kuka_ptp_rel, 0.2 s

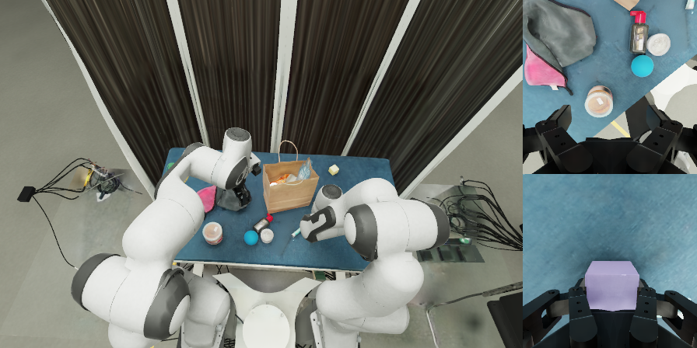R joints -9 7 17 -161 -10 168 105, 361 -185 30, 0 0 -100, -73 68 0, 44. L joints -20 -25 4 -145 6 113 -20, 359 164 278, -10 10 -99, -69 -72 0, 85. Camera -133 36 1229, 53 3 -85, 7 -100 1

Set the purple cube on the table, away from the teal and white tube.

R: PTP_REL {A1 -1.15, A2 -3.47, A3 2.27, A4 -0.59, A5 4.44, A6 -2.63, A7 -3.43}
R: GRIP(4.2)
L: GRIP(85.0)
